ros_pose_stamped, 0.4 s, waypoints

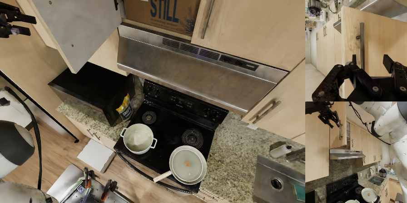R 407 310 1040, 57 -75 -34, 80 60 2, 59. Camera 189 -227 1279, 50 27 -82, 47 -88 0
pose: {position: {x: 0.4070, y: 0.3103, z: 1.0403}, orientation: {x: 0.370, y: 0.729, z: -0.249, w: 0.519}}
gripper: {position: 0.0590}

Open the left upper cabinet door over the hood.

pose: {position: {x: 0.3972, y: 0.3129, z: 1.0369}, orientation: {x: 0.370, y: 0.730, z: -0.261, w: 0.511}}
gripper: {position: 0.0585}
